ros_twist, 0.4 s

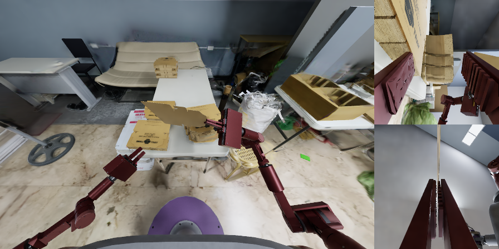R 464 -90 314, 0 92 40, -90 18 -40, 1. L 443 254 77, 80 -60 0, -1 0 100, 44. Camera 186 -2 637, 63 -1 -77, 0 -100 1

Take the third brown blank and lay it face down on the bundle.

right_twist: {linear: {x: 0.032, y: -0.072, z: 0.035}, angular: {x: 0.15, y: 0.41, z: 0.35}}
right_gripper: {position: 0.000}
left_twist: {linear: {x: 0.000, y: 0.000, z: 0.000}, angular: {x: 0.00, y: 0.00, z: 0.00}}
left_gripper: {position: 0.044}
